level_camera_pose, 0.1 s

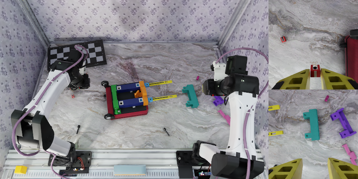R 331 696 413, -2 88 47, 100 1 2, 31. L -254 789 484, -2 95 30, 99 -1 10, 11. Camera 953, 0 86 50, 100 0 0
R583674353498588547600501502031 L437697371498595530599499510011

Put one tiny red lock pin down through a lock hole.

R583674353498588547600501502032 L449692369506598519595501467000
